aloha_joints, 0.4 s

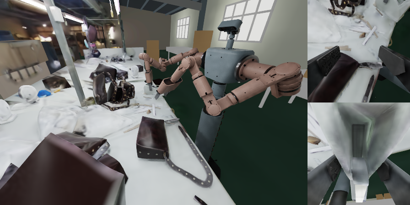R joints -33 56 67 -78 52 130 43, 454 -427 156, -13 5 -99, -42 -91 1, 55. L joints -140 -107 134 -97 -35 101 -1, 492 -16 261, 23 -55 -80, -93 -37 -1, 82. Camera 769 747 652, -24 -84 -48, -96 28 -1
[-2.438, -1.860, 2.344, -1.686, -0.611, 1.767, -0.021, 1.00, -0.576, 0.983, 1.171, -1.368, 0.915, 2.266, 0.745, 0.67]

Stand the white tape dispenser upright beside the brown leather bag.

[-2.447, -1.861, 2.363, -1.678, -0.640, 1.753, -0.029, 1.00, -0.576, 0.983, 1.171, -1.368, 0.915, 2.266, 0.745, 0.17]
